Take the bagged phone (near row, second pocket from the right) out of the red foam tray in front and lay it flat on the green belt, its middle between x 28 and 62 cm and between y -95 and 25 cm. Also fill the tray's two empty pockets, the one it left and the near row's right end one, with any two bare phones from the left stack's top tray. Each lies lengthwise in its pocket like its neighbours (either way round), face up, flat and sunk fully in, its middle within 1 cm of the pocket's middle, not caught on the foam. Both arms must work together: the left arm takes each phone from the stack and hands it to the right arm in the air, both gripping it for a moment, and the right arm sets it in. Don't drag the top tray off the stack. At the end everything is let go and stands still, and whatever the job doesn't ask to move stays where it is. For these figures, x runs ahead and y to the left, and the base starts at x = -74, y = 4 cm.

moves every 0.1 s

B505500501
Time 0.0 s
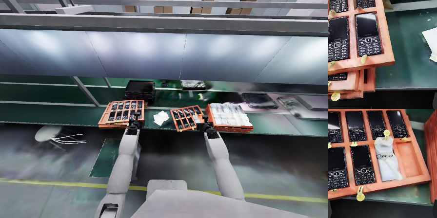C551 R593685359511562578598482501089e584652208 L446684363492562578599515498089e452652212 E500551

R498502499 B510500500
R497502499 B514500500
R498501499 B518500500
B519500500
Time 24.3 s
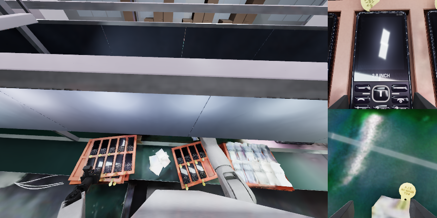C551 R579729371482576563597502525049e582648236 L370718270490570571599503511055e443638157 E500551

R504499499 L499503499
R505499500 L498503499
R505500500 L499503499
R504500500 L499503499
R504500500 L499503499
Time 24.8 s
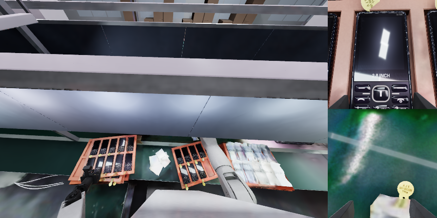C551 R580729371483576563597502525049e582648236 L370718270490570571599503511055e443638158 E500551

R502500500 L499503499
L499503499
L498503499
L499503499
L499503499
L499503499
L499503499
L499503499
L499503499
L499503499
L499503499
L499503499
R495495493500497501500 L498499501499499500506
R491490486500495501500 L498495502
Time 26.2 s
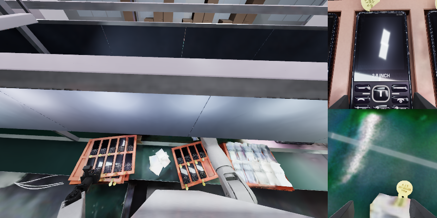C551 R579727370482576563597502526049e583648234 L370718270490570570599503511055e443638158 E500551

R490489481501493501500 L498491502
R490492478501493501500 L499487503
R488492477500493501500 L499485502
R488492477500493501500 L499483502
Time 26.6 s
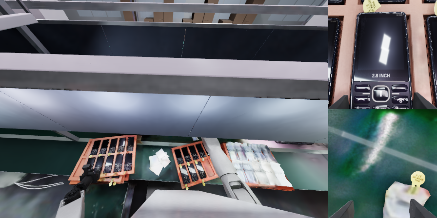C551 R576723363475574562594503534049e587649226 L370715271489572569599503512055e443637157 E500551

R488492479501492501506 L512480502501503501500
R488493479501492501506 L526478503501505500500
R489495478501492501500 L535479502501505500500
R488495476501491501500 L538489501500509499500
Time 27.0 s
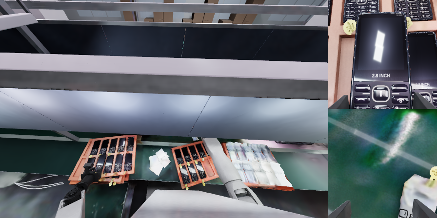C551 R571720355467573560590505544054e591649219 L379707273493571570600504506055e445635152 E500551

R488495475501491501500 L539495502500513500500
R490495478502492501500 L532498503500513500500e500495492
R489495478502492501500 L530496505501513501500e500496495
R487495476501491501500 L532496506501514500500
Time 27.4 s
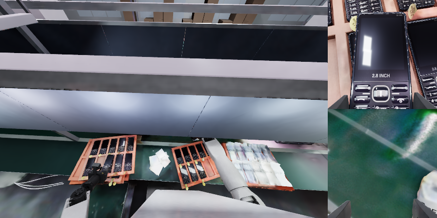C551 R566717347459571557585505553054e596649212 L393708273505572570599504489055e446632149 E500551

R487495478501492501500 L534497507501513499500
R489495479501492501506 L532497504501513500500
R488494477502492501506 L530497504501514501500e498497497
R489494479502492501500 L530497504500513500500e499499499
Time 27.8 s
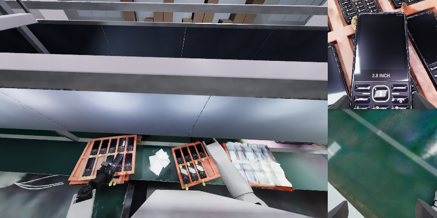C551 R562714340452569554579506562059e600647206 L406708274518572567595503470055e443631147 E500551

R488496477501492501500 L531497506501513500500
R487495476501491501500 L535496508502514500500
R489495478501492501500 L532497506501514500500
R489495478501492501500 L529496506501513501500
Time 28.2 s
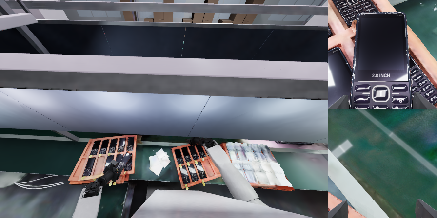C551 R557712332446568549572507569059e604646201 L420708276530571563589503454055e442631148 E500551

R488494477502491501500 L532497505501514501500e496502503
R488494479502492501500 L531497505501513500500e499503504
R489495477501492501505 L533497506501513499500
R487495476501491501505 L535496508501514499500
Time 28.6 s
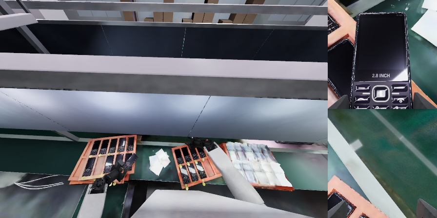C551 R552709324440566545564507577062e607644197 L432709276541572556579502439055e440631148 E500551

R488495478501492501500 L532495509501513500500
R489495478502492501500 L529495509501513500500
R487494476502491501500 L532496508501515500500
R488495477501491501500 L531496508502514500500
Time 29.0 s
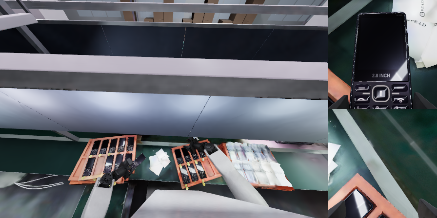C551 R547707316434564539555506583063e611642194 L446709278551572547566502425055e435632152 E500551

R489495477501492501500 L530495509502513500500e494506511
R489494477502491501500 L533496508501514500500e493507513
R489494478501492501500 L531496508501513500500
R488495477501492501506 L532495508502513499500
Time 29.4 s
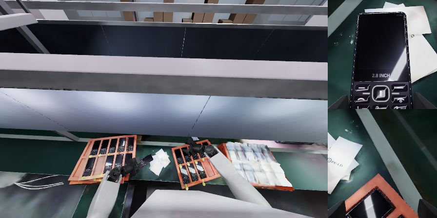C551 R543704309429562533546506588064e614640191 L459709279559571538552502415055e433634156 E500551

R487494476502491501506 L531496508501514500500
R488495477501491501500 L529497508501513500500
R489495477501492501500 L531496509501513500500
R489494477502492501500 L531497508501514500500
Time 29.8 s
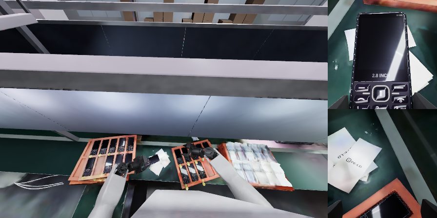C551 R539701301425561527537505593068e617639189 L471709281565572526535503407055e430637163 E500551

R489494478502492501500 L529497507501513500500
R488495476501491501500 L530496509502513499500
R488494476501491501500 L532497508501514500500
R489494479501492501500 L529497508501513500500
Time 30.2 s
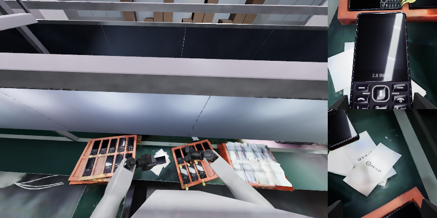C551 R534699293422559519527504596068e619637187 L484709282569571514517502402055e428641171 E500551

R487496478501492501506 L530497509501512500500e493508527
R486498478502492501506 L529497508501513500500e494508528
R486498480502493501500 L527497507501513500500
R492499487500495501500 L514497508501507500500
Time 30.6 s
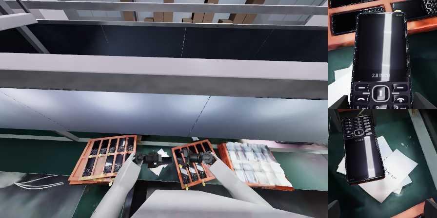C551 R529698286419558513518503598074e620636186 L495709283570572503501503400055e427644181 E500551

R492503493 L512497507501505499500
R491506497 L514498503500506499500
R489506497 L517499501500507499500
R490504498 L515497504501505499500
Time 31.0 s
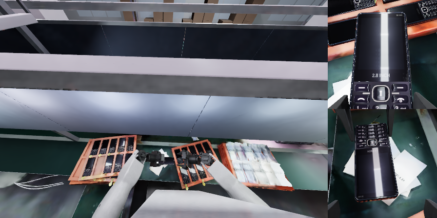C551 R526700284419558511516504599074e619637186 L500709284570571498494502400055e428645185 E500551

R492503500 L511496505501504499500
R493503499 L509497503501504500500
R493503499501499500500 L509497502501504500500
R492502499 L510498501500504499500
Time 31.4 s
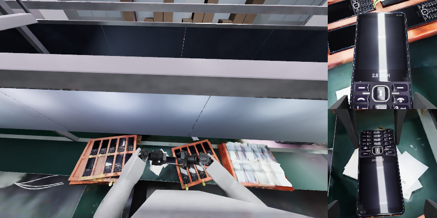C551 R524701284419558511516504599074e618637186 L503709285569572495489503401055e429646188 E500551

R493502499 L510498501500504499500
R495502500 L507497502
R496501499 L504497501
R497501500 L502497500
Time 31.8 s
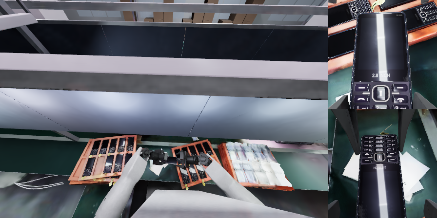C551 R523701284419558511516504599074e617638186 L505709285570572493487503401055e430647190 E500551

R497500500 L502497500
R498500500 L501498500
R498500499
R497500499
R498500499
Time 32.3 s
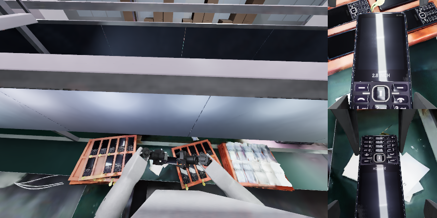C551 R523701283419558511515504599074e617638186 L505709285570571493487503401055e430647190 E500551

hold
hold
hold
R499506500501499500500
R498510500
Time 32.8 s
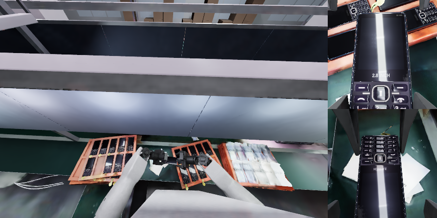C551 R523703283419557510515503599074e616638187 L505709285570571493487503401055e430647190 E500551

R497512500
R497506500
R498505500500499500500
R498505500
